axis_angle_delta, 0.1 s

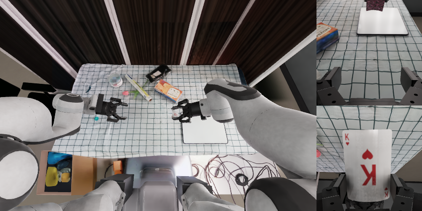R 437 -111 182, -2 84 -55, -100 -4 -3, 51. L 442 176 176, 4 -89 -45, -100 -4 0, 72. Camera 186 -22 865, 40 1 -92, 3 -100 0

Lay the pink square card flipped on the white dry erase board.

right position: -1.1 -2.3 -1.6; rotation: -0.98 0.16 -0.05 9.6; gripper: 1.1
left position: 0.5 3.7 -1.1; rotation: 0.99 0.09 -0.06 10.0; gripper: 7.2
